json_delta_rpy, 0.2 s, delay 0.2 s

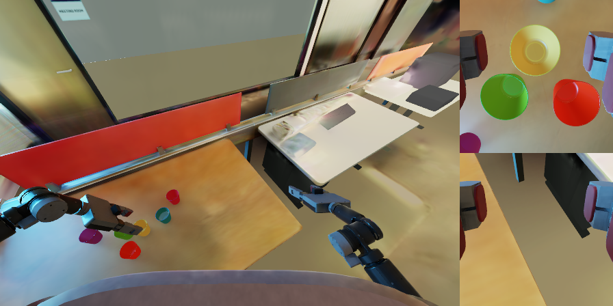R 529 -399 215, 72 2 -69, 1 -100 -1, 105. L 373 492 157, 18 -19 -97, -74 -67 0, 105. Base. Camera 78 2 981, 69 0 -73, 0 -100 0

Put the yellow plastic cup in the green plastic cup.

{"right": {"position": {"x": -0.5, "y": -1.0, "z": -3.9}, "rotation": {"roll": 0.0, "pitch": 0.1, "yaw": 0.0}}, "left": {"position": {"x": 0.3, "y": -0.1, "z": -3.6}}}
